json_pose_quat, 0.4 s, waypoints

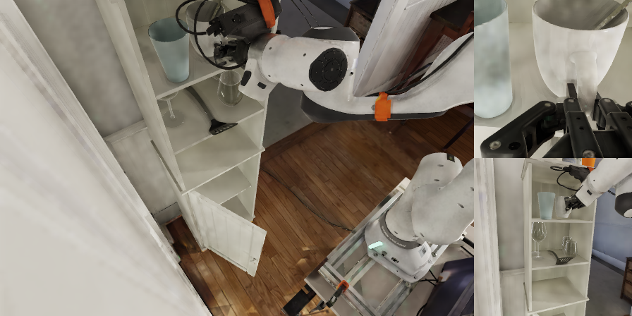R 584 239 926, 91 -3 -42, -4 -100 -2, 16. Camera 79 605 1396, 41 -34 -85, -63 -77 0
{"arm": {"position": [0.584, 0.239, 0.926], "rotation": [0.003, 0.842, -0.019, 0.539], "gripper": 0.016}}

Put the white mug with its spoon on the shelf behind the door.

{"arm": {"position": [0.437, 0.233, 0.924], "rotation": [0.021, 0.844, -0.035, 0.535], "gripper": 0.000}}
